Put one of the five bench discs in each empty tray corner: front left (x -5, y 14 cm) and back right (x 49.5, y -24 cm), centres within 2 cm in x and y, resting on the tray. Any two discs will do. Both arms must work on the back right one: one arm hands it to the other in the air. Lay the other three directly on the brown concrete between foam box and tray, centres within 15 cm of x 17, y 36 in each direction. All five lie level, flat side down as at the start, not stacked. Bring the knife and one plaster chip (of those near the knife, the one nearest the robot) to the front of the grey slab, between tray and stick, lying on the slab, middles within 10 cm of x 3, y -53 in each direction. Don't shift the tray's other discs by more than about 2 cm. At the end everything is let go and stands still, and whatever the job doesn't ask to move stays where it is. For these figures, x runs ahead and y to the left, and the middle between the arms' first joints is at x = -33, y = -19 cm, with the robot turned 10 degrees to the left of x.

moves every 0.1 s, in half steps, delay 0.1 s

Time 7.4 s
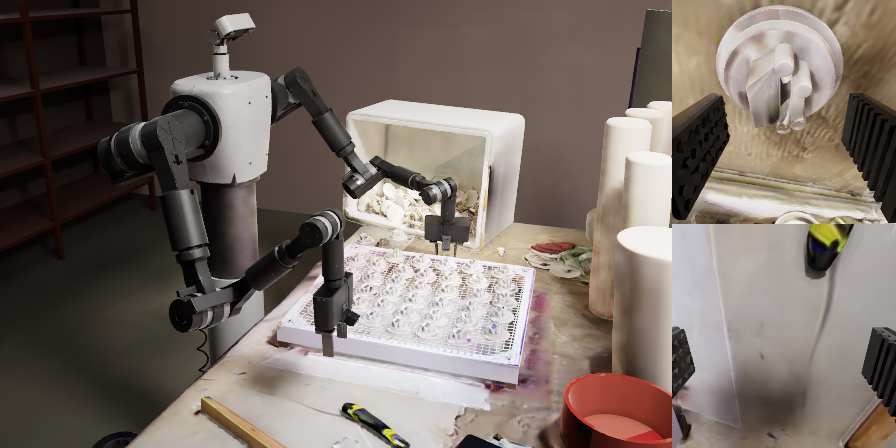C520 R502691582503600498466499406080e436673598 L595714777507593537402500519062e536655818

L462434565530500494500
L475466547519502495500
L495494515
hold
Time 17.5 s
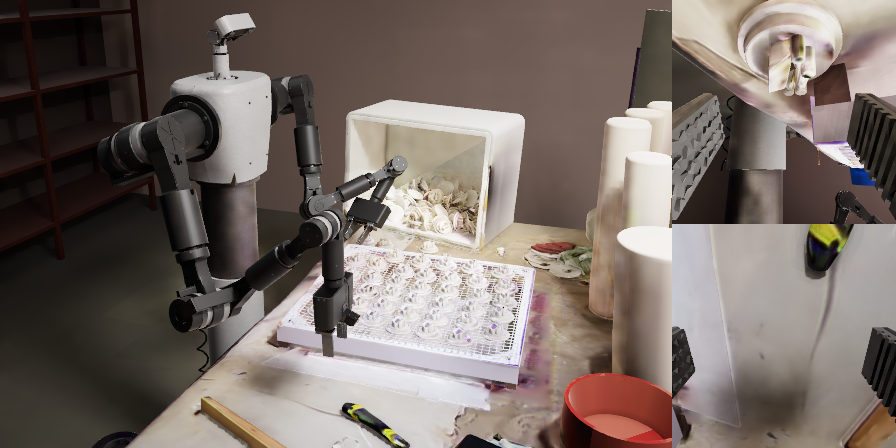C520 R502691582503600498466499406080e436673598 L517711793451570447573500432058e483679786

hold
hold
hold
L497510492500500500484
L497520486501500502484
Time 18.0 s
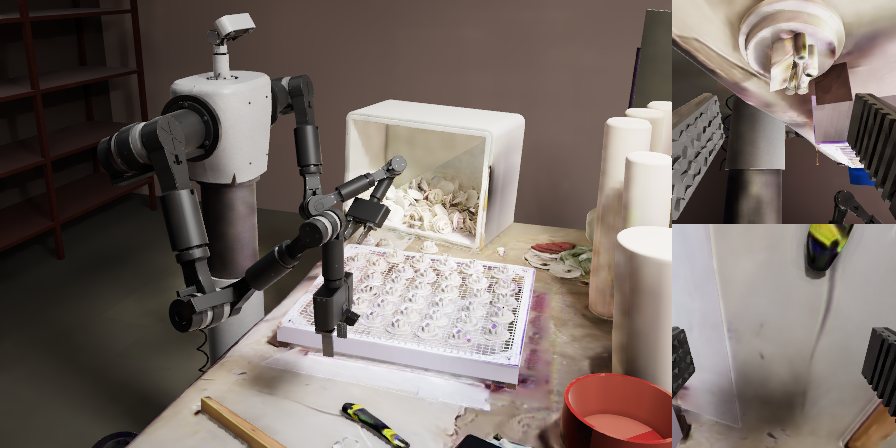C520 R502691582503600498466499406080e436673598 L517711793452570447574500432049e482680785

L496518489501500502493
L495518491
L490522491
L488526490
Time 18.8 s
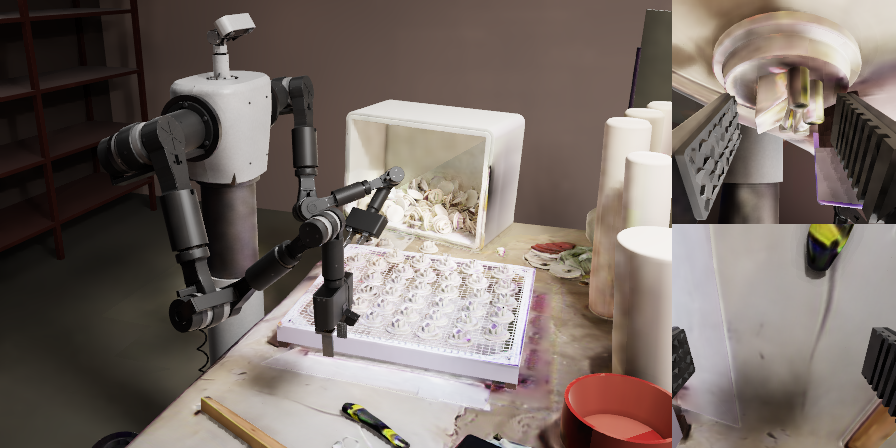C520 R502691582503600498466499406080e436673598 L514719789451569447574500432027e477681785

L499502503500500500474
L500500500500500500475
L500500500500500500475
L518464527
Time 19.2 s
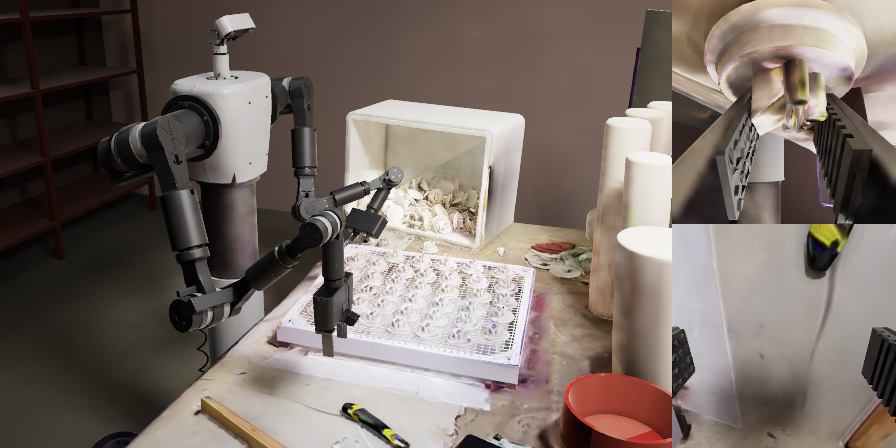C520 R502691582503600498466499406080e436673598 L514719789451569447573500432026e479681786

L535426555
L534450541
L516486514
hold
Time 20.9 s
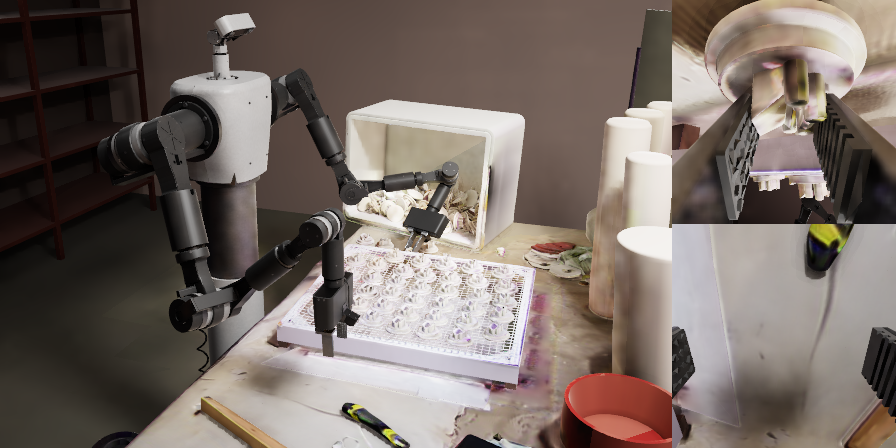C520 R502691582503600498466499406080e436673598 L568715780451569447573499432026e517669807

L513498502e512492509
hold
hold
hold
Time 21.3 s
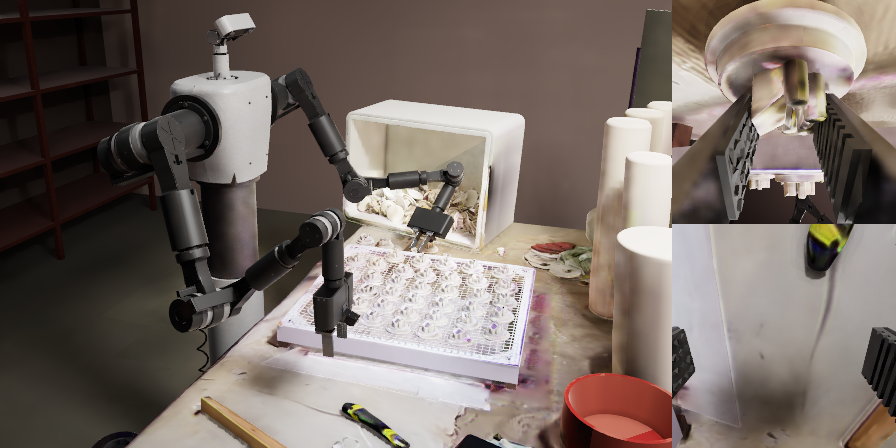C520 R502691582503600498466499406080e436673598 L570715780451570447573500432026e520667809

hold
L500510500
L500518500
L498516501
L500510500
L500504500498500501514
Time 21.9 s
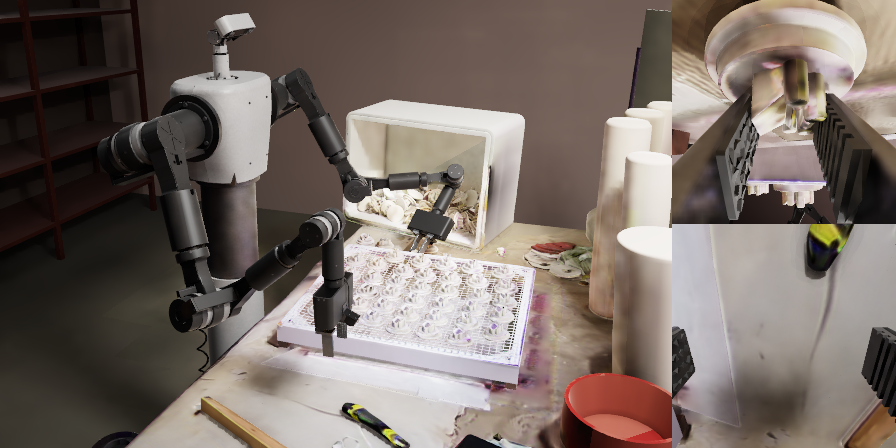C520 R502691582503600498466499406080e436673598 L570718780451570447574500432026e520667810

L498502501498500501514
L500500500500500500509
hold
hold
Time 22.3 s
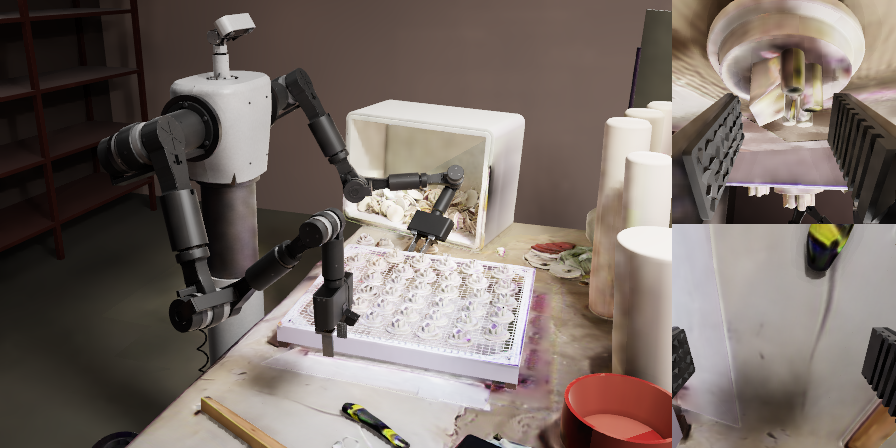C520 R502691582503600498466499406080e436673598 L570718780451569447573500432040e521667810

hold
L508472510500500500516
L518444521500500500516
L488436543504514492506
L450436561506528487500
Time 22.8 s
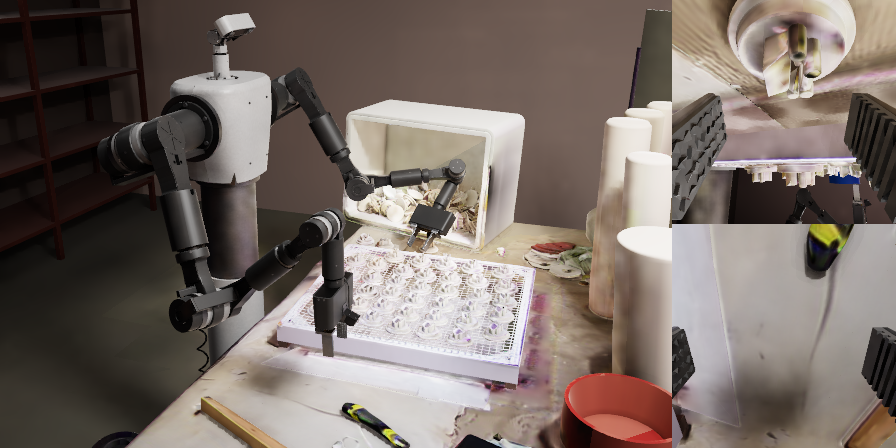C520 R502691582503600498466499406080e436673598 L570709785450570450570499429055e521666811

L462468537504518492500
L491494510
hold
hold
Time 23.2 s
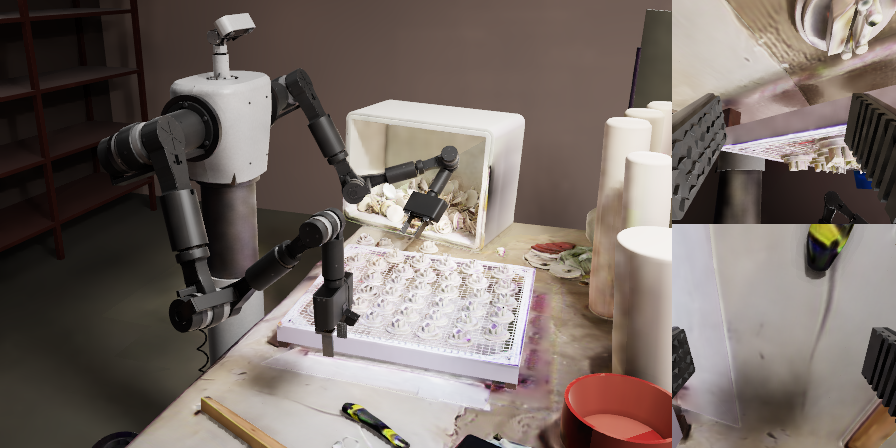C520 R502691582503600498466499406080e436673598 L565704790448573455564498424056e518669813

hold
L491506512501504497500e491508505
L470518541505514490500e471524519
L443530578508526482500e445540537
L418536602511538479500e421552552
L401530613514544480500e407554561
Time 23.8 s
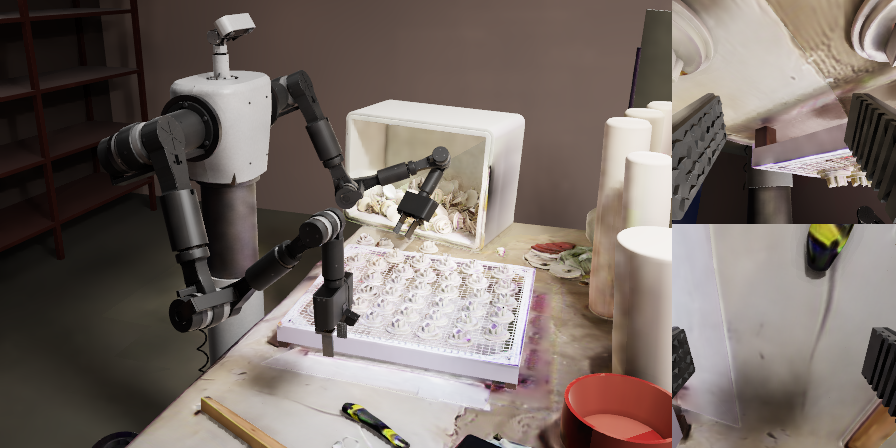C520 R502691582503600498466499406080e436673598 L555709803451581468548495413056e509675819

L392520612515546482500e402548563
L398512599512544487500e405538560
L415504576510538492500e422526550
L444500546507524495500e450514533
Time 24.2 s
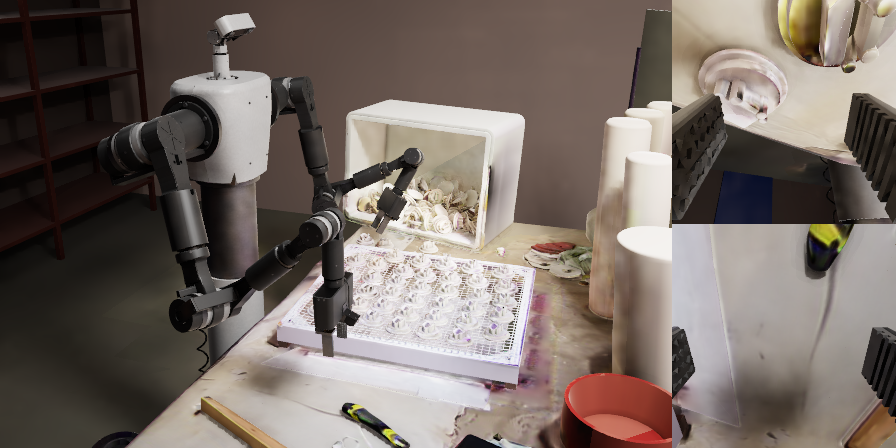C520 R502691582503600498466499406080e436673598 L535711824453588491517499401056e493682829

L476500517502508499500e478506515
L493502505
hold
hold
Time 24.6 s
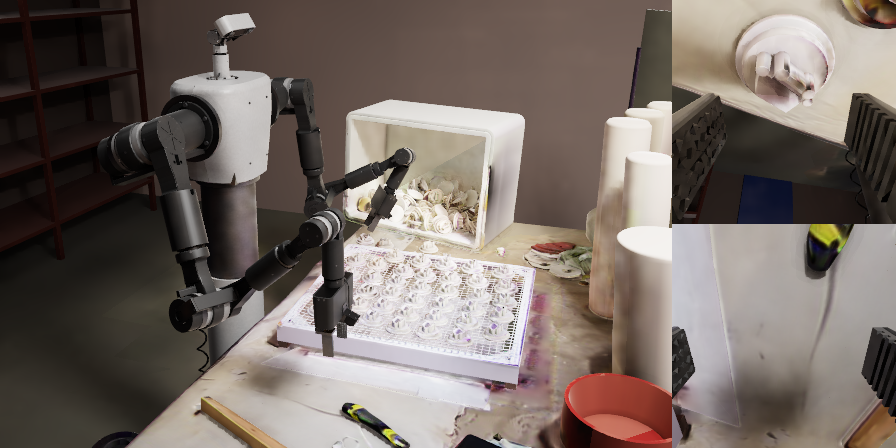C520 R502691582503600498466499406080e436673598 L532711826453588494513500401056e488684832

hold
L496510499
L491522499500498500500
L487526498500496500500
L487526498
L487526498500496500500
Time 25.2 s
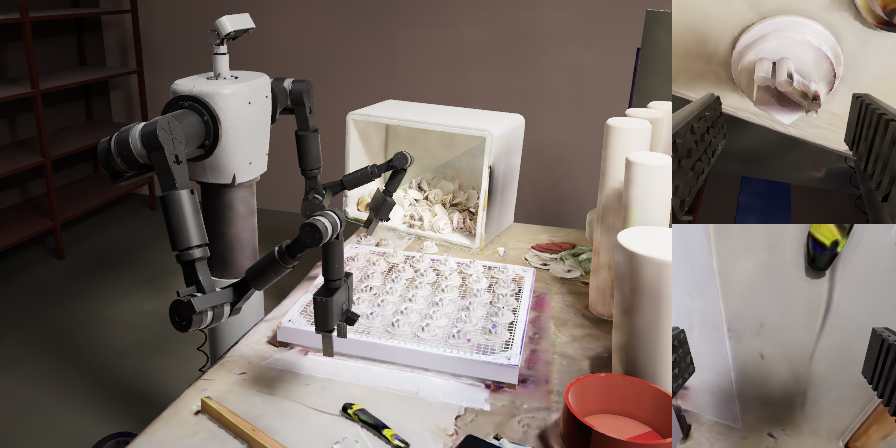C520 R502691582503600498466499406080e436673598 L530716826454589493515500401056e485685833

L487528498
L491516499
L496504499500498500460e495502487
L499500498500500500460e499502485
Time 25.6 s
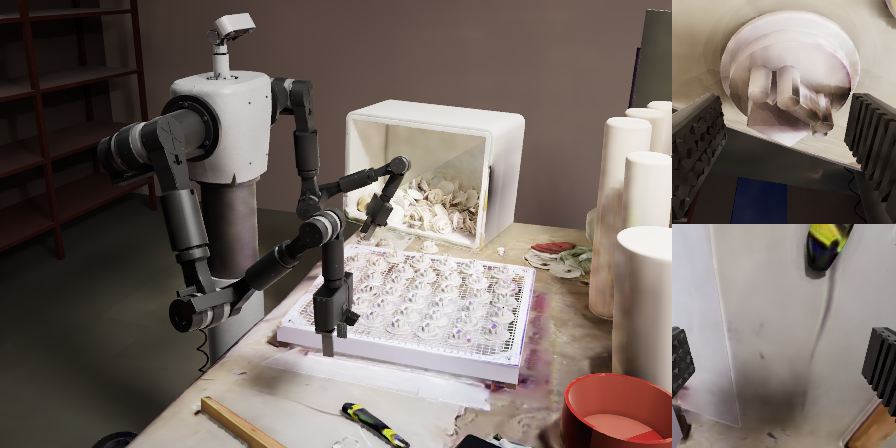C520 R502691582503600498466499406080e436673598 L529719826454589492517500401040e482686832

L499502496500500500460
L500500500500500500465
L500500500500500500465
L502500499500500500465
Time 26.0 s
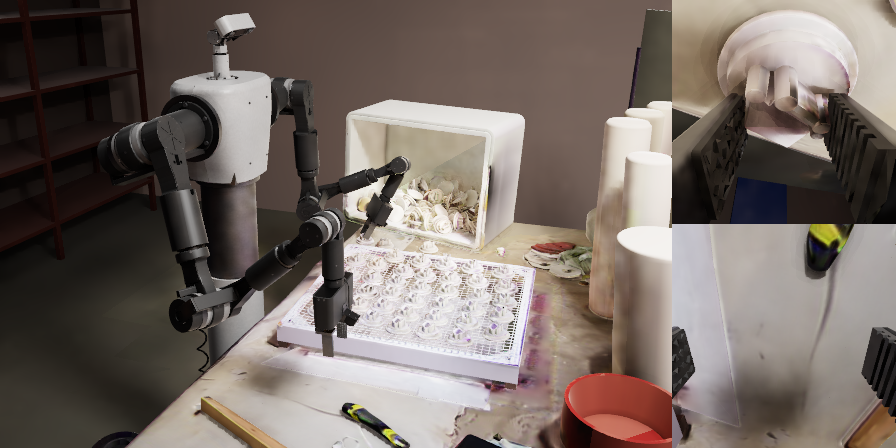C520 R502691582503600498466499406080e436673598 L529719826454589492517500401036e484685830

L520458503
L539414507
L529412464499508498490
L508428423501516496490
L500462441499512498490
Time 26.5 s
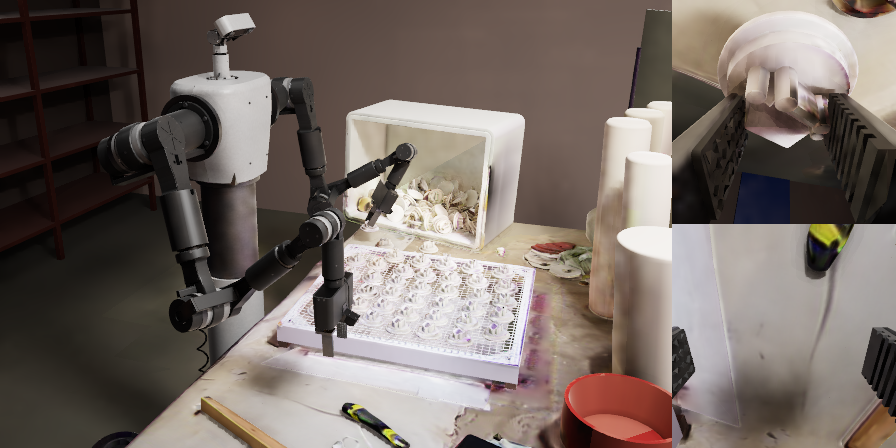C520 R502691582503600498466499406080e436673598 L532703820453588496511501401036e492683826

L503488478
hold
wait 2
L497502475e498502484
L493504409499500503490e496502436
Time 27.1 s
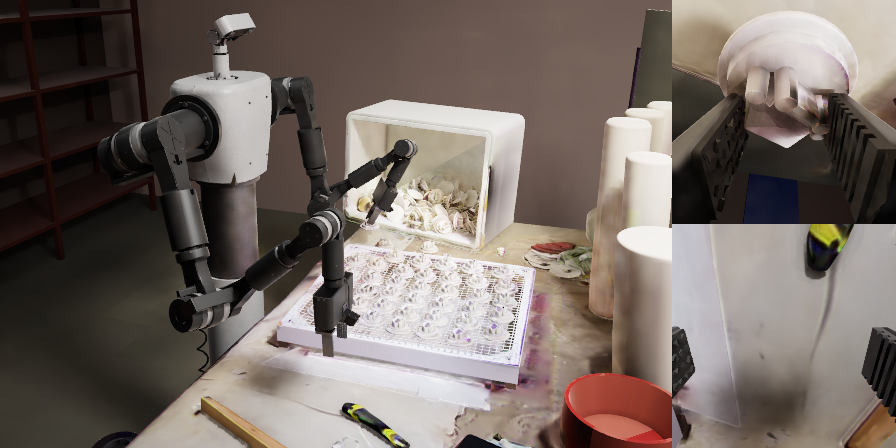C520 R502691582503600498466499406080e436673598 L532702815453588496510501401036e494683817

L486498333498502505490e494496379
L478482280e493484339
L471460268e487470330
L471446298497504497490e487464352
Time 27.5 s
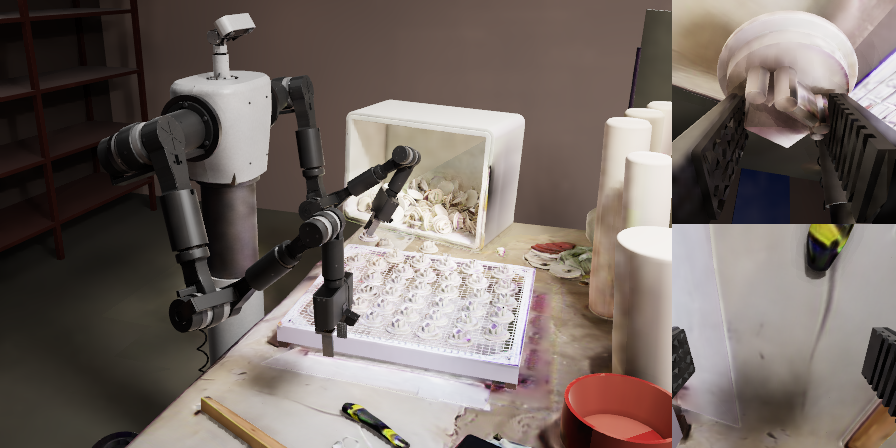C520 R502691582503600498466499406080e436673598 L528699776452587496511501401036e492681796

L479456365496504495490e490470402
L490478442e493486458
L498494488
hold
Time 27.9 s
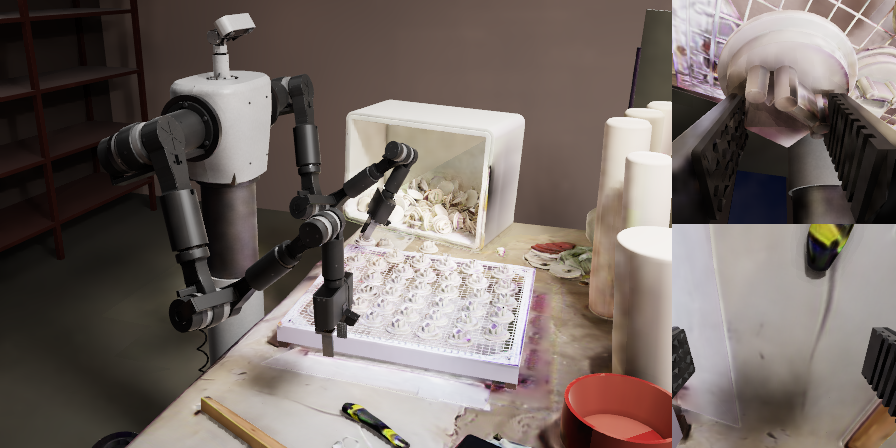C520 R502691582503600498466499406080e436673598 L526693759453588495509499400036e491677781

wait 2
L499512498
L500524500
L499530503
L499530503e502516542
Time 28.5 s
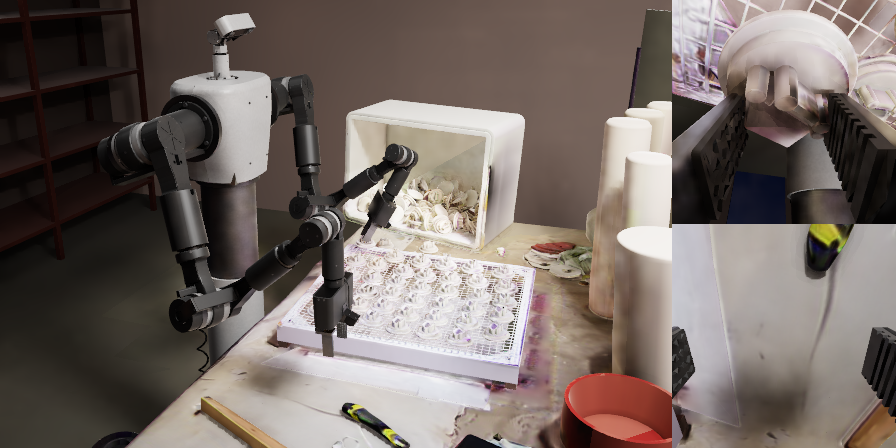C520 R502691582503600498466499406080e436673598 L526697759453588495509499400036e490678783

L498530501e507516549
L501530508
L499520504
L499510503
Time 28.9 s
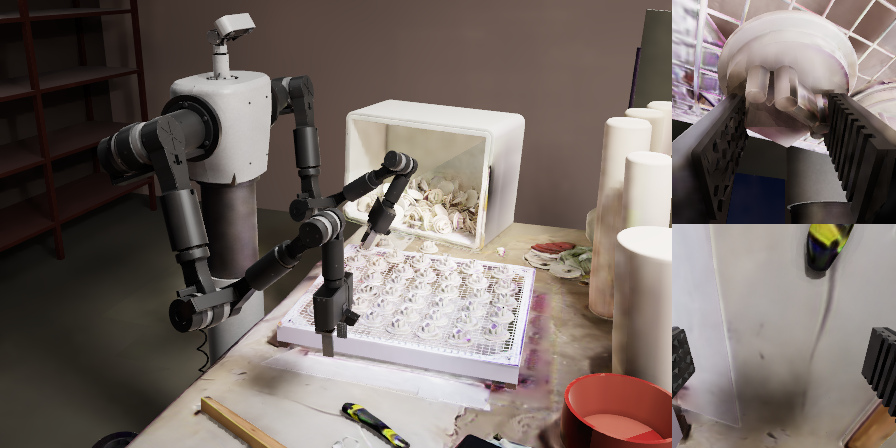C520 R502691582503600498466499406080e436673598 L526702759453588495510500400036e491680789

L499506503e512506532
L501504502500500500514e513506531
L503504508502500499514
L501500502500500500511
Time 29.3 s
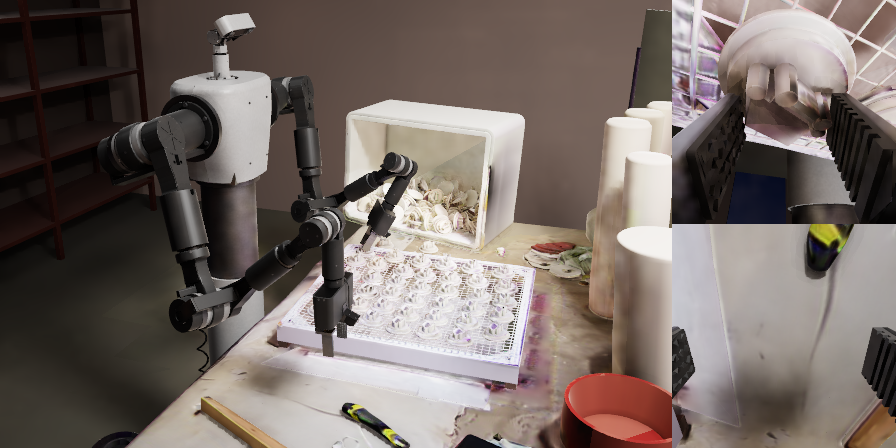C520 R502691582503600498466499406080e436673598 L526703759453588495509500400050e492681793

hold
hold
hold
L513472502500500500530
L526444501500500500530
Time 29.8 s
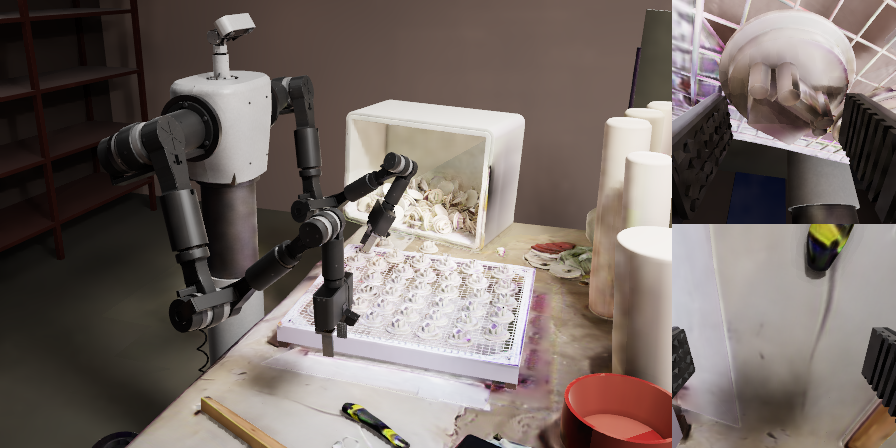C520 R502691582503600498466499406080e436673598 L526701760453588496509501400065e493680792

L533434537502484493515
L531436574502470487500e516490498
L518464549499480492500e507496502
L505490509499494498500
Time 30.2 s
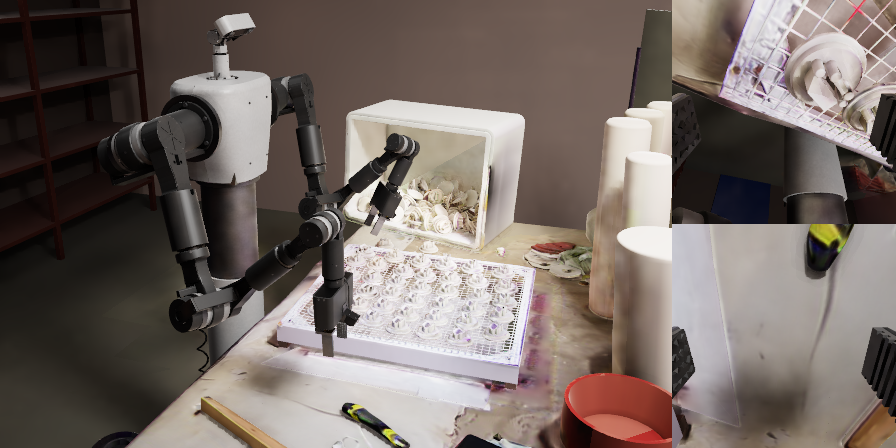C520 R502691582503600498466499406080e436673598 L532690769458590491522500403080e497678790

hold
hold
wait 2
L510516522500498500500e501506519
L537558578500492500500e501518574
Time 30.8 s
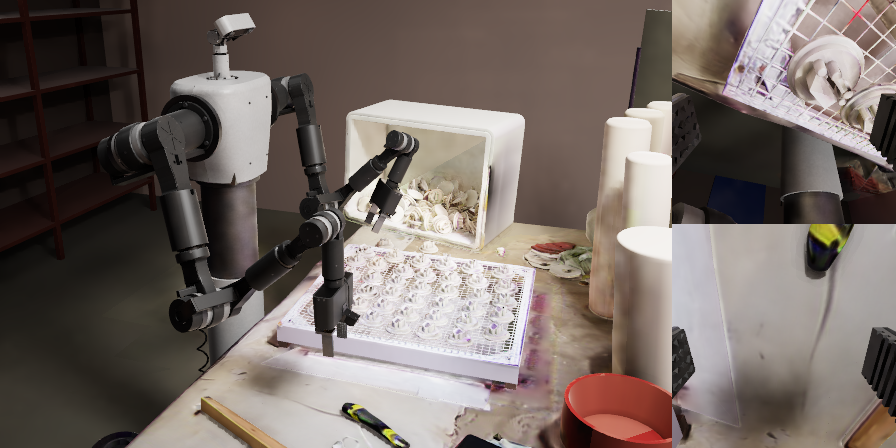C520 R502691582503600498466499406080e436673598 L533691770459591490522500402080e497679796

L562596654502484499500e502524635
L574604709505480496500e499518668
L566582717505482492500e498506658
L543546659506488494500e497498610
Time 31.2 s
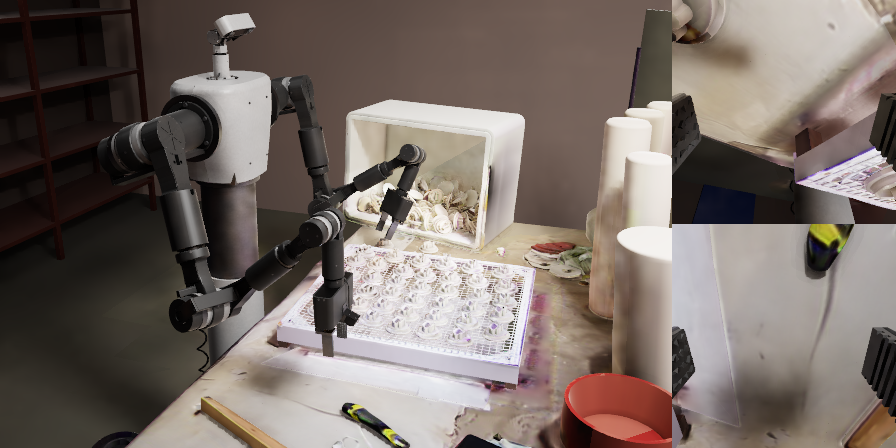C520 R502691582503600498466499406080e436673598 L547710806464592486532498405080e497681817

L516516573506494498500e498498548
L504504518
hold
hold
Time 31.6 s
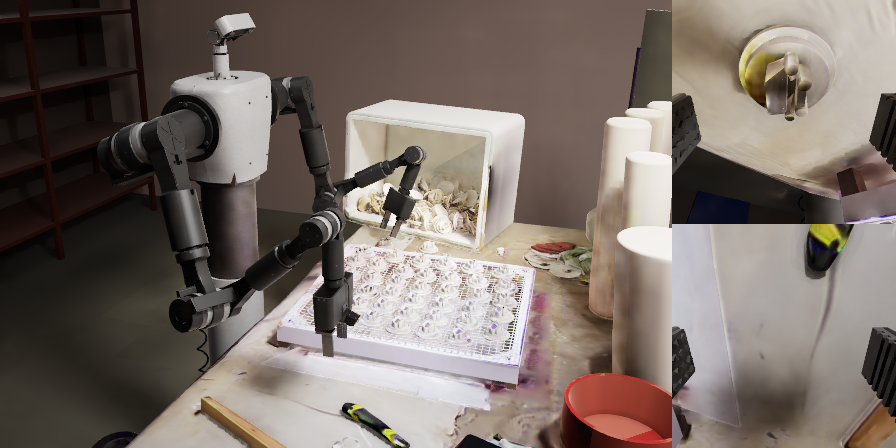C520 R502691582503600498466499406080e436673598 L549712815465593487535500406080e497681827

hold
L495510498
L490522495
L488528496
L490528495
L493520498
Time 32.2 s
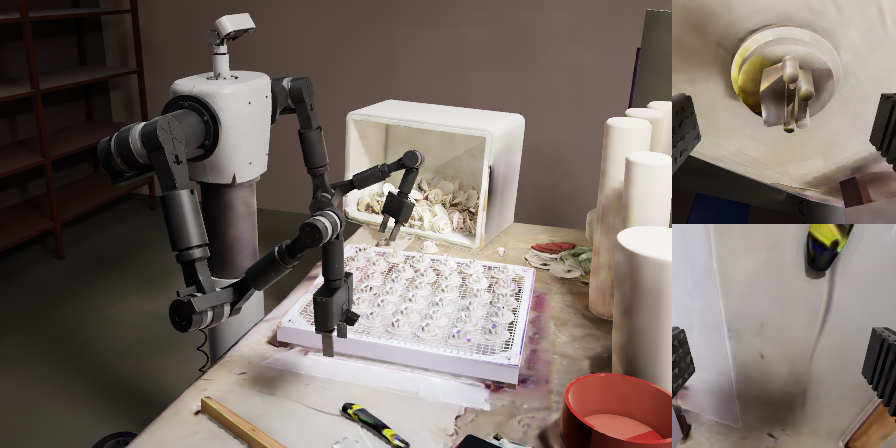C520 R502691582503600498466499406080e436673598 L548717814465593487535500406080e494682827

Re495498487 L491518499
Re494496483 L490524495e481508483
L490528495e481508482
L488528491497500499500
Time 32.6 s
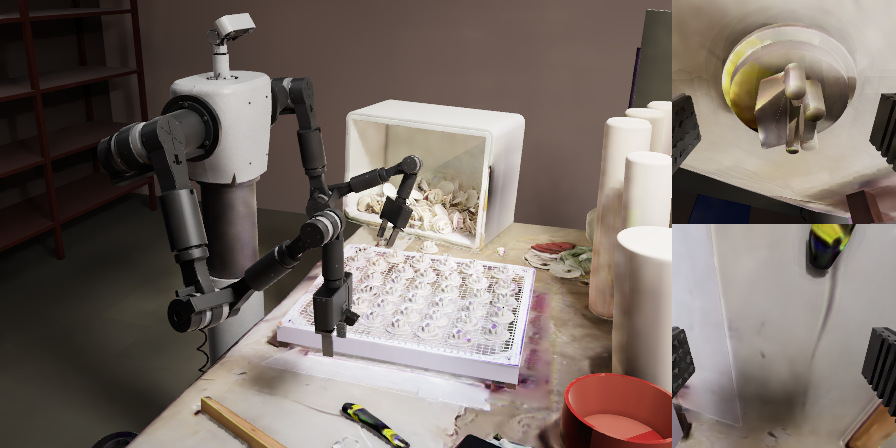C520 R502691583502600498466499406080e435672597 L546721814465593487535500406080e491684826

L490518497
L494508500498500501460
L500502500501500502460
L500500500500500500460
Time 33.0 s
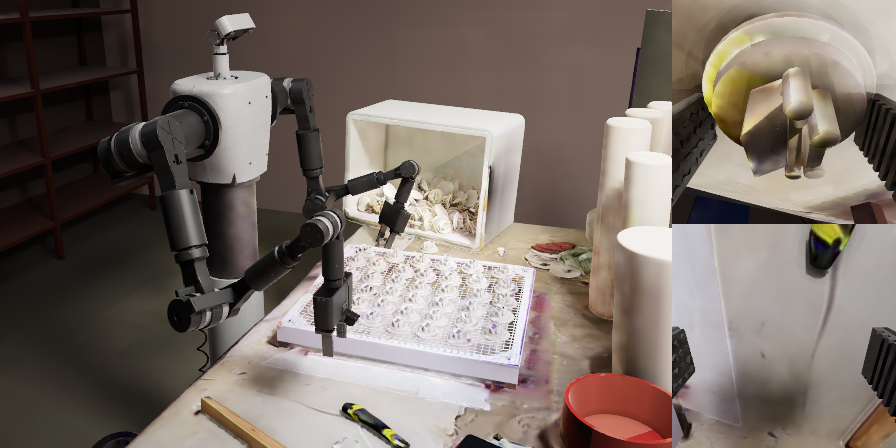C520 R502691583502600498466499406080e435672596 L545724814465593487535500406065e489684826

L500500500500500500460
L500500500500500500460
R531474508500490487460 L517458505
R563446515501480474460 L529414511
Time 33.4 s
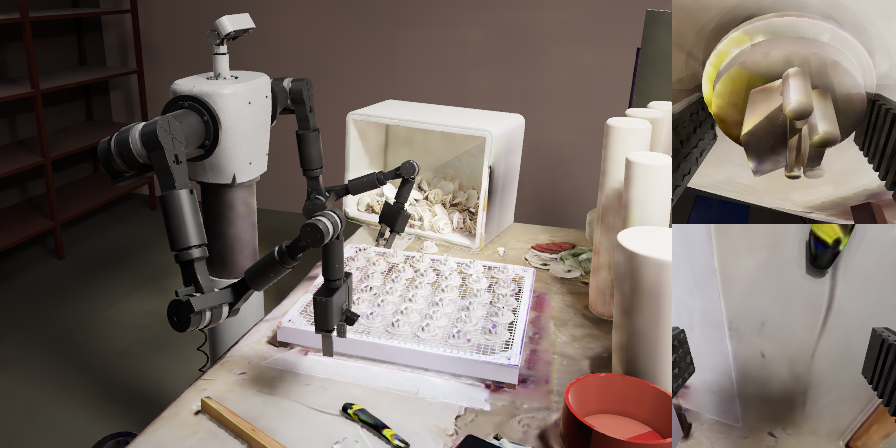C520 R504689583506600498468500405064e437671596 L545721814464592487534500406065e492683824

R575432519502478470473 L535410468499490498490
R575432519502478470492e528478488 L530426423499478498490
R543460512500488483500e512486487 L514460440497488499490e522490432
R508488499 L506486476e507496468
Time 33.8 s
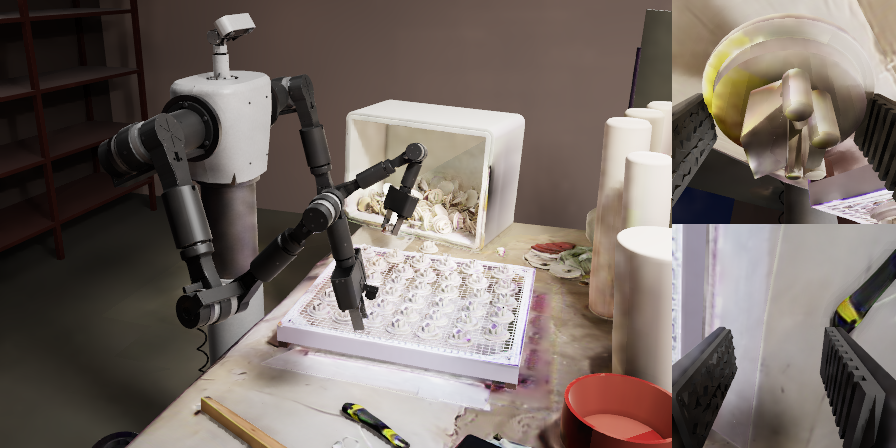C520 R518677587525597501482506402039e441669595 L550706805466593483542499409065e499681817

L501498496
hold
hold
L509500484e506498494
L530498442496500499490e523488475
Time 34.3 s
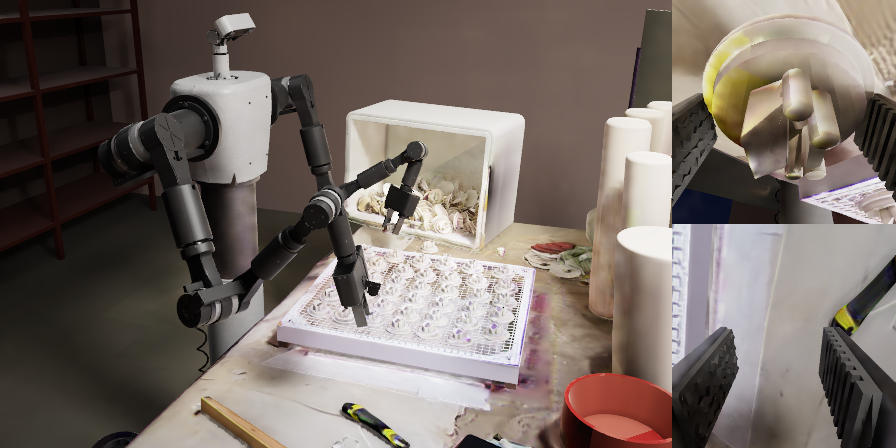C520 R518677587525597501483506402039e441668595 L551706804466593483543499410065e502679812

L554490385492502501490e547472449
L570476330491504503490e569454426
L574456288491506503490e582436410
L566438265492508501490e585418399
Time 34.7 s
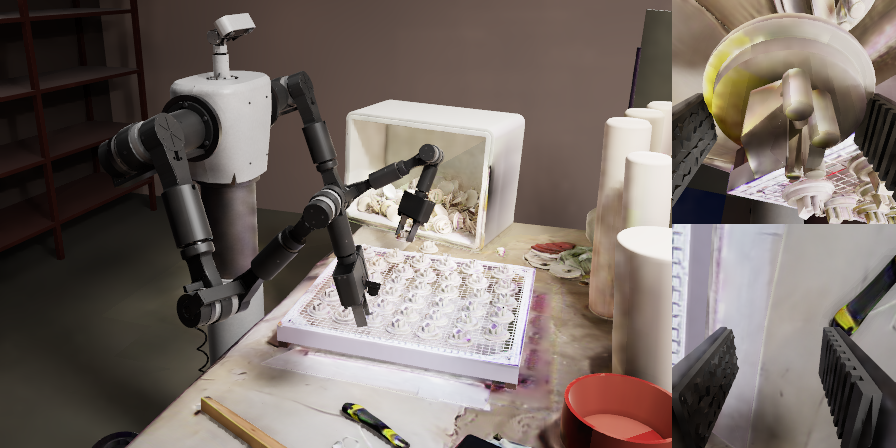C520 R518677587525597501483506402039e441668595 L562704778464591479543496410065e510673802

L551422260496506501490e583402395
L532412267e577390395
L517406289506504498490e564384400
L503412322509500495490e551386411
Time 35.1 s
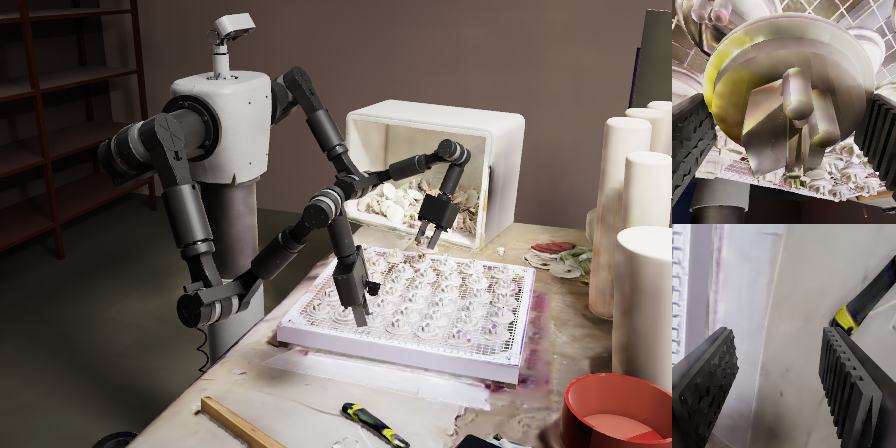C520 R518677587525597501483506402039e441668595 L571687725462590479541496409065e527652781

L496424359511498494490e535400428
L492444401509498495490e523420447
L495464444505498496490e512452468
L499484479e504480488
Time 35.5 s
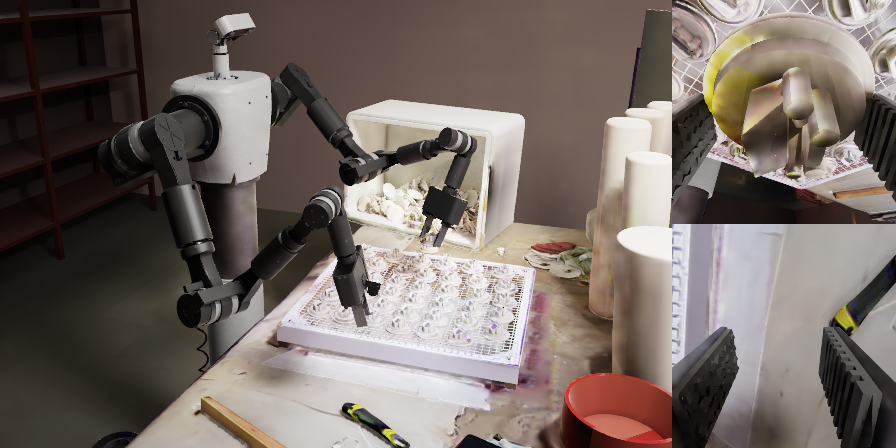C520 R518677587525597501483506402039e441668595 L570675703466593484543500410065e533636769

L501496496
hold
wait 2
R509502507501498497500e501500504
R532508531500494494500e505502515
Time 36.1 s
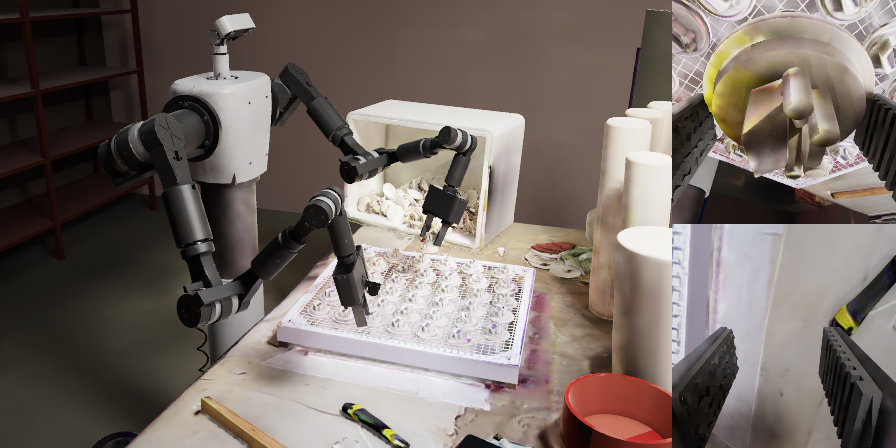C520 R519677587525597501483506402039e442668596 L570675702466593484543500410065e533634768

R563514562498488488500e512504532
R589516598498482482500e515506548
R605514632497478475500e517508558
R613508663498474471500e518506566
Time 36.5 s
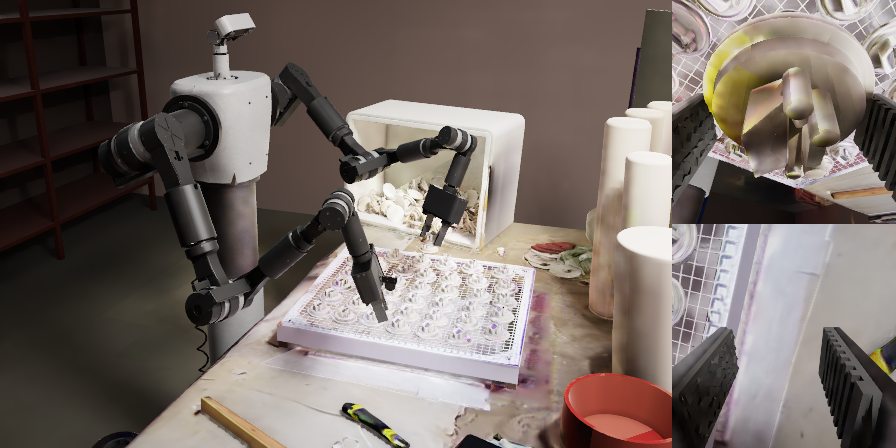C520 R536680605538592502495505400039e444669603 L570675702466593484543500410065e533634768

R613498693498470467500e520504572
R605486719502468463500e519502576
R589472734503466463500e519498576
R567460737505466462500e518496572
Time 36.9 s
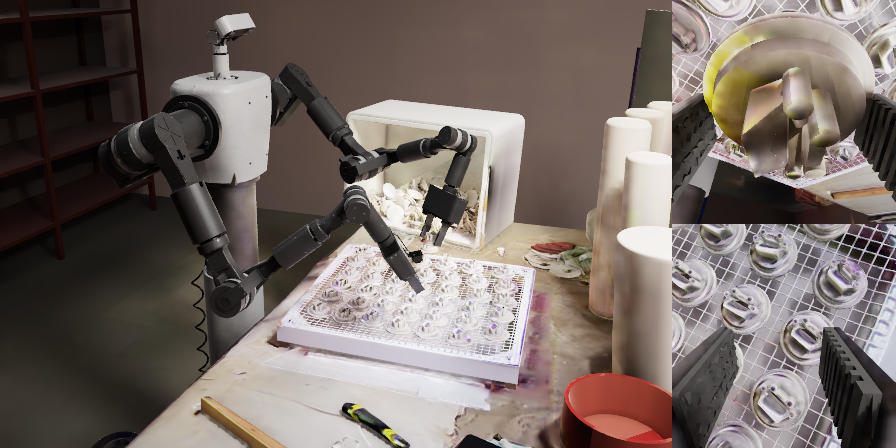C520 R559678647560579513518503402039e447670617 L570675702466593484543500410065e533634768

R546450732506468464500e514494567
R526448712507472468500e513492559
R510448679507476472500e509492548
R499458637505480479500e507494536
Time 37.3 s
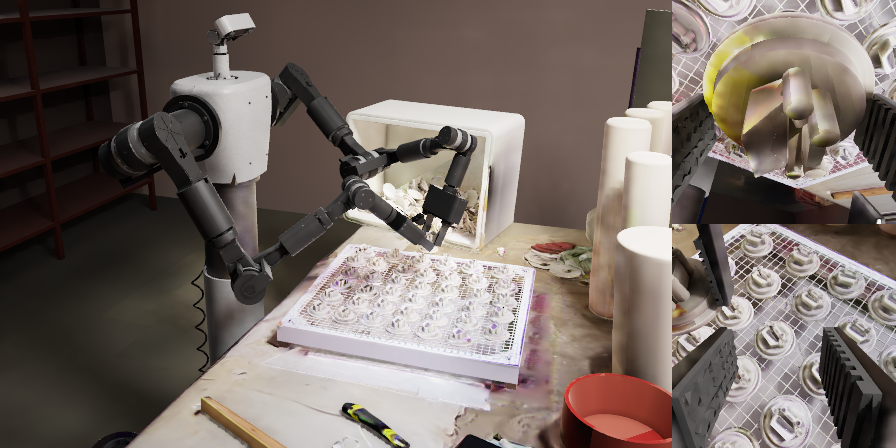C520 R566667690573561530538500407039e450669629 L570675702466593484543500410065e533634768

R496474582504488488500e504496522
R497490533502496495500e501500508
R498498507
hold
